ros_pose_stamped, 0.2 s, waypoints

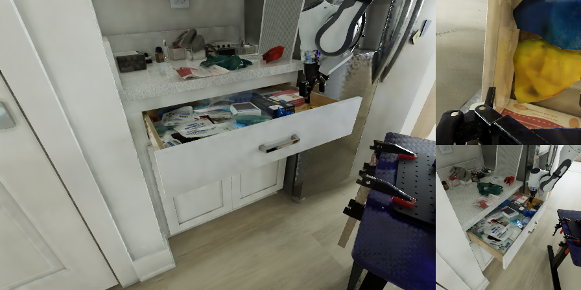R 460 -318 -109, -10 -29 -95, 32 89 -31, 87. Camera 236 605 194, 55 -66 -51, -79 -61 -6
pose: {position: {x: 0.4599, y: -0.3185, z: -0.1089}, orientation: {x: -0.169, y: -0.973, z: 0.155, w: 0.025}}
gripper: {position: 0.0865}

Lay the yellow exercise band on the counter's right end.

pose: {position: {x: 0.4657, y: -0.3189, z: -0.1395}, orientation: {x: -0.156, y: -0.979, z: 0.129, w: 0.023}}
gripper: {position: 0.0872}
